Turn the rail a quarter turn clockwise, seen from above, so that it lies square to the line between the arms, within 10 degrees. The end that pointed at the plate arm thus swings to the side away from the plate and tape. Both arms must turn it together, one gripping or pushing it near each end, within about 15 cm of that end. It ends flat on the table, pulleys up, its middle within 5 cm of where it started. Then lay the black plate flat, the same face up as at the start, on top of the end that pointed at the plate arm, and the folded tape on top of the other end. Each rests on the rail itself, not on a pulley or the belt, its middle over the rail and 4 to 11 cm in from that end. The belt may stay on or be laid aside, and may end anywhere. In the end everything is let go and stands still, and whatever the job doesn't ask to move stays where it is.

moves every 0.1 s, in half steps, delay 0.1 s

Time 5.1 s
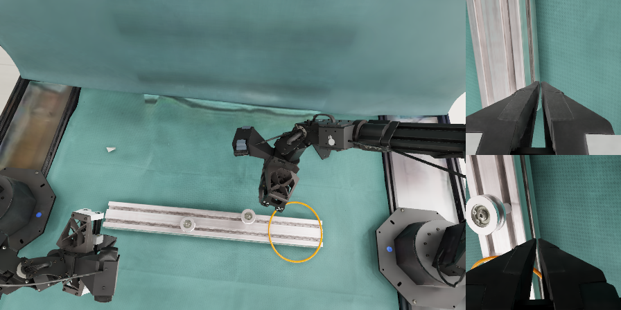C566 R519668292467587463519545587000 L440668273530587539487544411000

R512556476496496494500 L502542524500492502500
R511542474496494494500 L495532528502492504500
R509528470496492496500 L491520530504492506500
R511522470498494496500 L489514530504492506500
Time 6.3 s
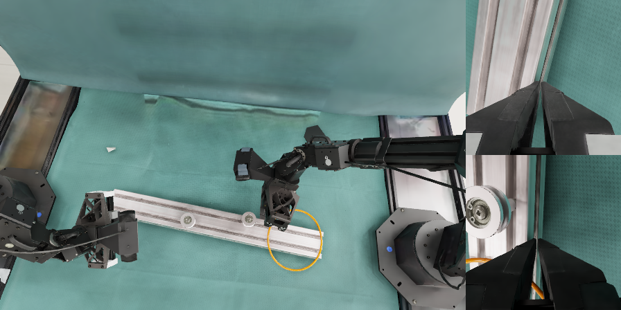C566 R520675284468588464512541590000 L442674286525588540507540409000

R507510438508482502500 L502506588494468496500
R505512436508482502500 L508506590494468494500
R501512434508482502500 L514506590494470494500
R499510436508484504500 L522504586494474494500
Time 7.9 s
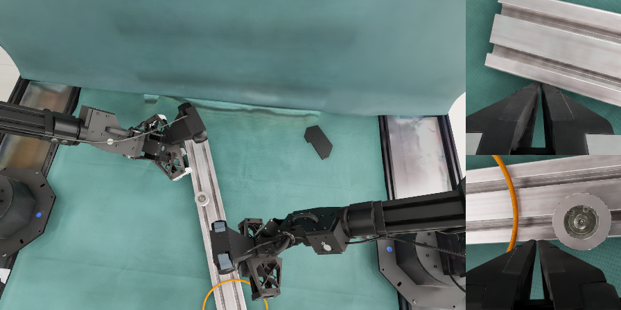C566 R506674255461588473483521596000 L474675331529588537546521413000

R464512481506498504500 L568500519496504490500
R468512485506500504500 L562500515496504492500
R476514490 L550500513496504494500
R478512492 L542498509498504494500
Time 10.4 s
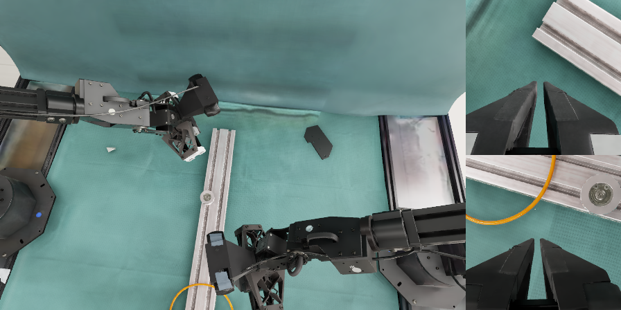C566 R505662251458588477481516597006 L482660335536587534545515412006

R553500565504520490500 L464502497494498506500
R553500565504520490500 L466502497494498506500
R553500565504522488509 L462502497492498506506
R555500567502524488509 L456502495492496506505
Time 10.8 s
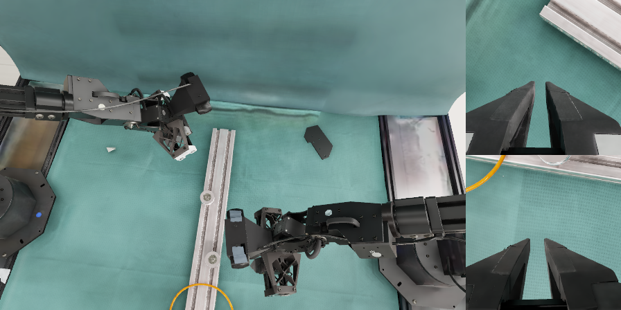C566 R514661261461591483493515599012 L476660335533589531545514412008

R555502569502524488505 L452504495490496508500
R555504573502526486509 L448504495490496508507
R555504573502528486508 L446504495490496508507
R549504567502526488500 L448504495490494508500
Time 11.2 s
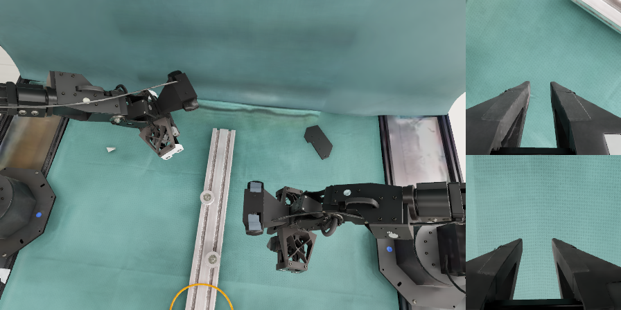C566 R523661272465593490510514599024 L468660334529592526546511412016

R547504569502528488508 L446504495490494508507
R549506571500530486508 L442506493488494510506
R541506563500526488500 L450508495490496508500
R539504565500528488507 L448508495488494508507
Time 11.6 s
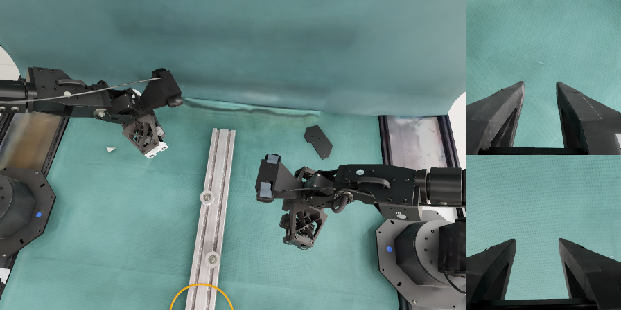C566 R531661283470595496527512595033 L459659333525594522548508413023

R541504569498530488507 L444508493488494510507
R535504561498526490500 L452506493490494508500
R533502565500528490507 L448508493488494508507
R533502569498530490507 L442510491486494510507
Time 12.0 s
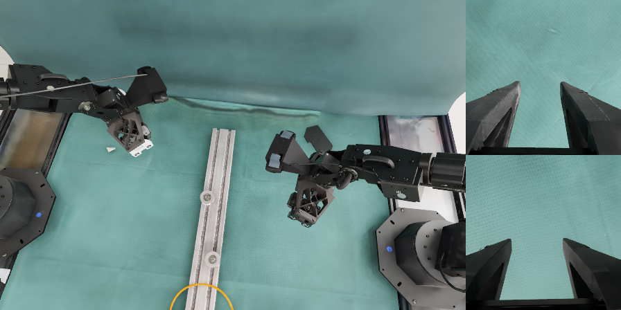C566 R538662294476597500544511589041 L450659333521596517550505414031

R525502563498526490500 L450510493488492510500
R529504567498528490507 L450514493490492508505
R531506571496530488507 L446518491490492508500
R527504565498526490500 L452518493492492506500
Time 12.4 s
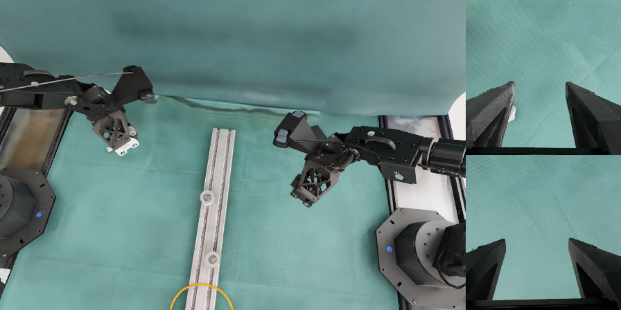C566 R543662303482598502558509581050 L442660332517598513553502415039

R531504569496528490508 L450522493494490504500
R533504573496530488507 L448526493496490504500
R531506567496526490500 L456524493496492504500
R533512569496526490505 L458524495496492502500
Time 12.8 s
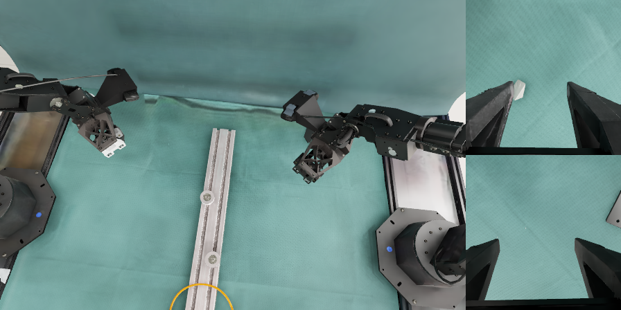C566 R549662314488599503572507569059 L433662331515598512558501418040

R535518571494528490505 L460526493498492502500
R535518569494528490500 L462526493498490504500
R531520561494524490500 L468524493496492504500
R527522551496518492500 L476520496496494504500
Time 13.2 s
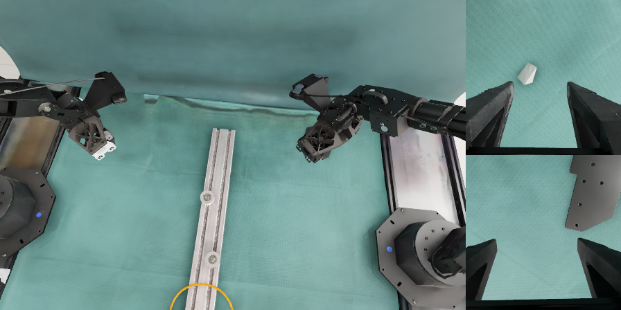C566 R555664325494600502582504557063 L427665331515598512561501421040

R523524542496514492500 L480518496496494502500
R519520536496512494500 L484516494498496502500
R515516532496512496500 L486516496
R511512526498508496500 L490514496496496504500
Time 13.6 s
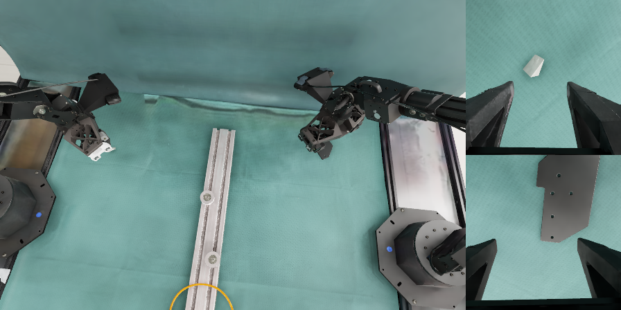C566 R558668330497600500587502550063 L424666331515598513563500423040

R512510522498506496500 L490514496496496504500
R510510520498506496500 L488514496496498504500
R512510522498508498500 L488514496496496504500
R512512520498508498500 L488514496496496504500
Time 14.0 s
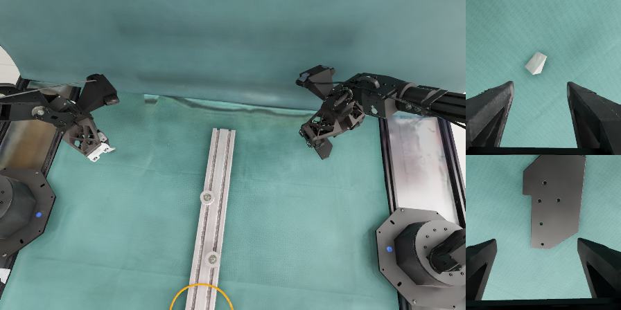C566 R560669333499600499588502547063 L423667331515598513564500423040

R512510522498506498500 L490514494496498504500
R506508518 L492512494
R504506514 L492512496
R504504510 L494512496
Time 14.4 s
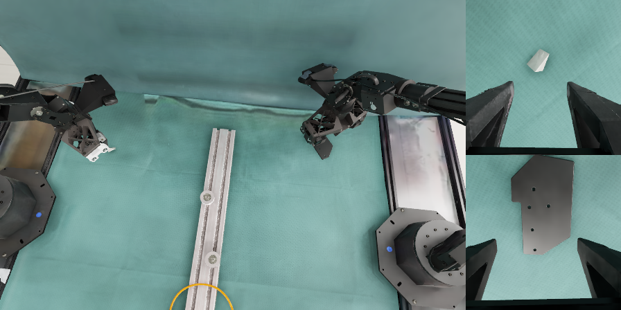C566 R561670335499600498590501545063 L422667331515598513565500424040

R502502508 L496512496
R502502508 L496512494
R502502508 L496510496
R504502508 L496508496
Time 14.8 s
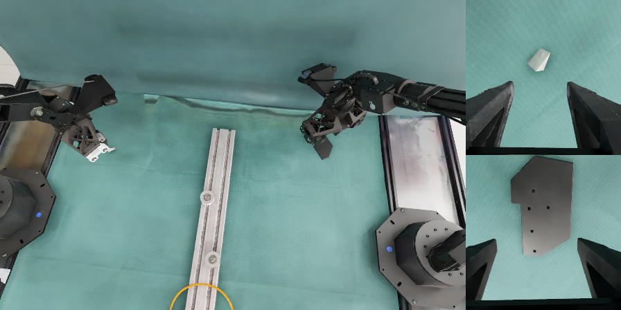C566 R561670335499600498590501544063 L422667331514598513565500424040

R502502504 L498506498
hold
hold
hold
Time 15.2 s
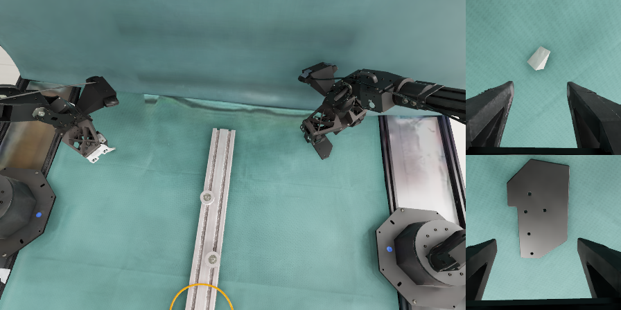C566 R561671336500600498590501544063 L421668330513598512565500424040

hold
R500512502 L502514502500510500500
R502524502 L504526506500520500500
R502518504 L504522506500516500500
R504522502 L504522506500512500500
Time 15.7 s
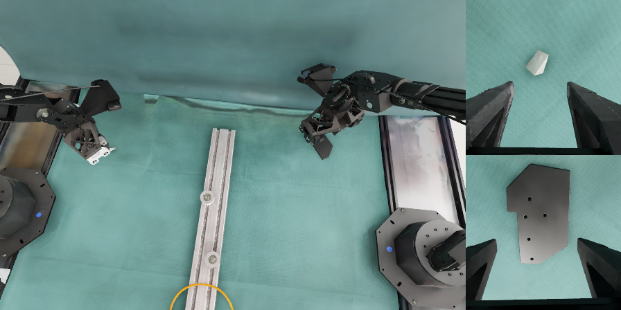C566 R561672336499600498590501544063 L422671331514599510559500419040

R504522500 L504524506500512500500
R504524498 L504524506500512500500
R504522496 L502520506500510498500
R506516494 L502510504
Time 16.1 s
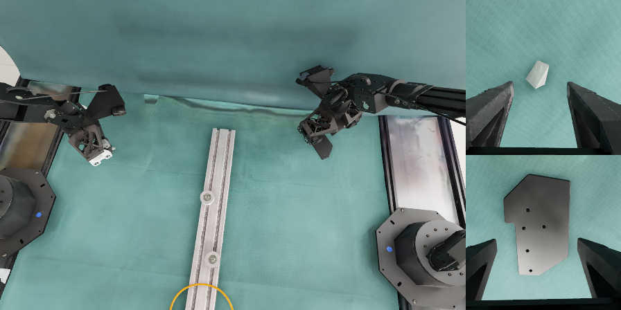C566 R561675338499600499590501544063 L423675332514599509552500415040

R508516492 L502510504
R508516490 L500514502
R506518490 L502516502
R506518490 L502514502
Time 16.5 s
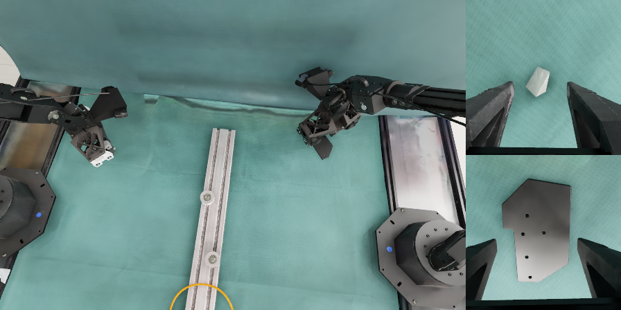C566 R561677338499600499590501544063 L423677332515599509551500414040

R506512490 L500508502
R506508490 L500504502
R508508490 L500500500
R508508490
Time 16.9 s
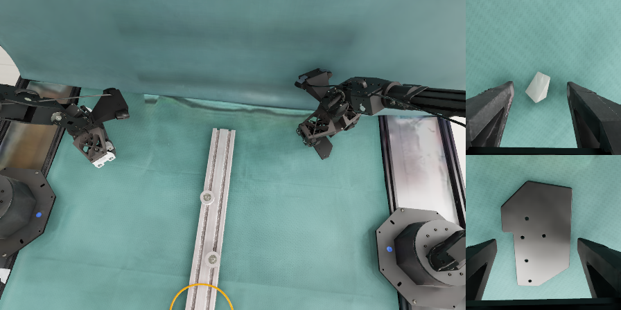C566 R561678338499600499590501544063 L423679332515599509551500414040

R506508490
R506504494
R504502496
hold
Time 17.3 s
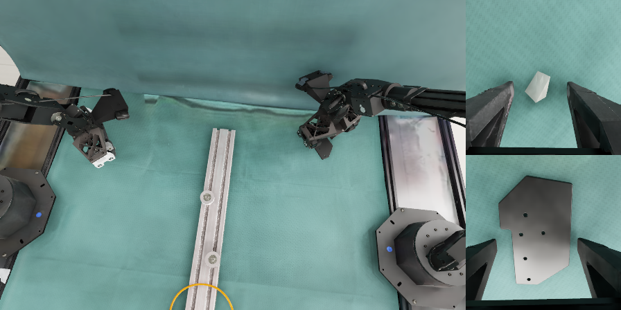C566 R561679337500600498590501544063 L423679332515599509551500414040

hold
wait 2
R498502500 L502502502
R500508500 L502506502
R500510500 L500508502
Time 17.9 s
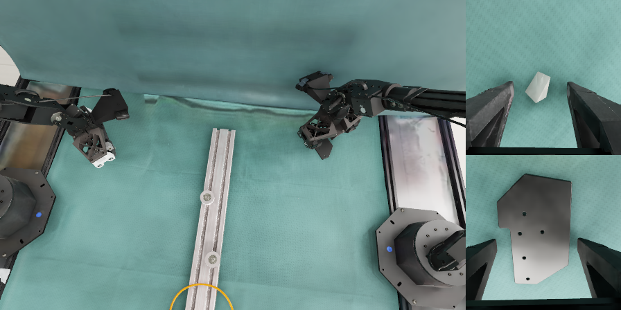C566 R562679337500600498590501544063 L423679332515598509551500414040

R500510500 L498510500
R500506500498500498494 L498508500500498502494
R500506500500500498494 L498506498500498502494
R500506500498500500487 L498506498498498502487
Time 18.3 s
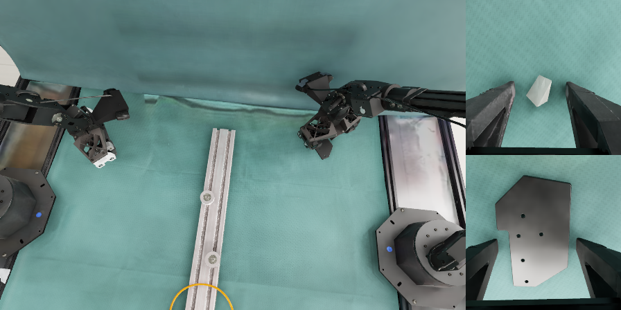C566 R562680337500600499590501544060 L424680333516598510551500414037

R496506498498500500487 L498504498498500502487
R496506498498500500487 L496506498498500502487
R496506496498500500487 L498502500500500502487
R496506496498500500494 L498504498500500502488
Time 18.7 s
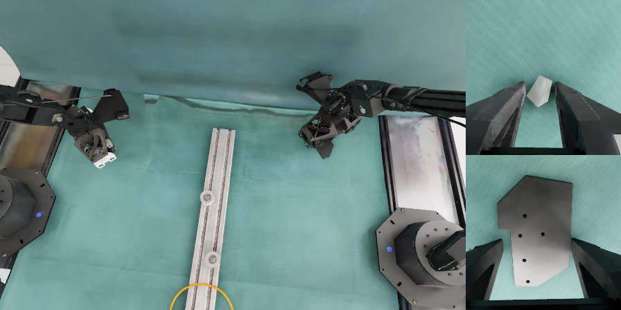C566 R562680337500600499590500544053 L424680332515598510551500414019

R496506496498500500494 L498502498498498502491
R496506498498500500494 L500502498498498500492
R496504498500500500504 L498502498498498500492
R496504498 L498504498498500502495
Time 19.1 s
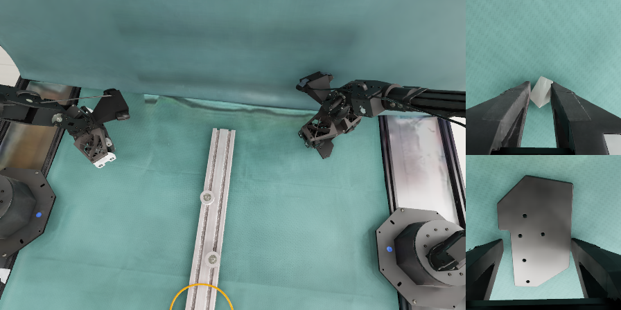C566 R562680337500600499590500544053 L424680333515598510551501414014

R496504498 L498504498498500502504
R496484496 L498490496
R494462494 L498478496
R480440480500494500500 L504464496
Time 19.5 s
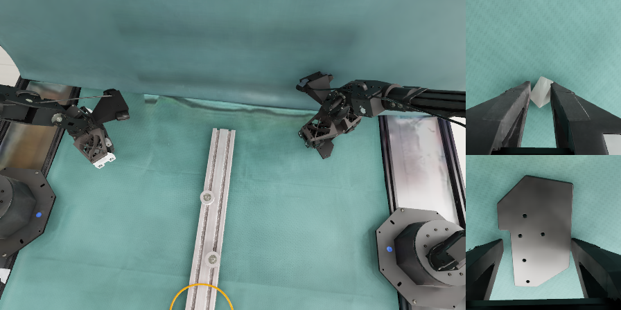C566 R563680336501600498590500544053 L423679332514599508551500414014

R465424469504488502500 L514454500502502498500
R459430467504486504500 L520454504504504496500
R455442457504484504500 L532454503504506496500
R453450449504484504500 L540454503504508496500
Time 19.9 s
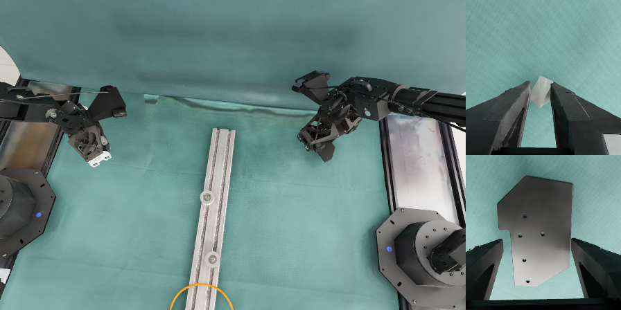C566 R559671330502600496587500550053 L423674331513599507551500414014

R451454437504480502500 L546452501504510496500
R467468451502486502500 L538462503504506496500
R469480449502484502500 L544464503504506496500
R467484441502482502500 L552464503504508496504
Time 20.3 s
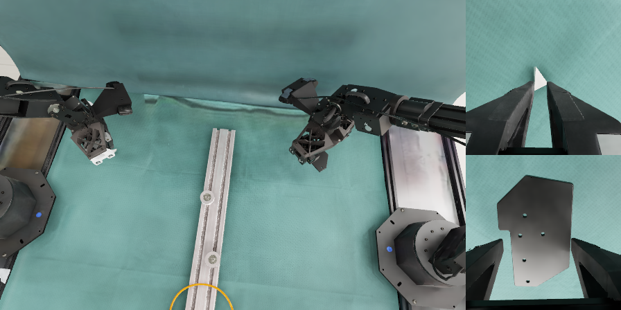C566 R552665321501600497581501559053 L428669330513599507547500412008

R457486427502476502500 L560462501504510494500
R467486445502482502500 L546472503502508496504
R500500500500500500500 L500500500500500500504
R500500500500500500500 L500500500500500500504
